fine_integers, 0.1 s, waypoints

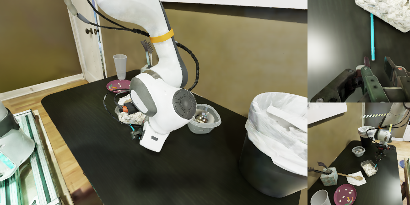R 408 -137 53, 8 57 -82, 99 -15 -1, 28. Camera 137 -496 519, 56 61 -56, 76 -65 5
40784,-13658,5320,-20216,-17370,-6359,2829

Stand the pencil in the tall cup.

41410,-12609,4027,-20216,-17375,-6356,2829
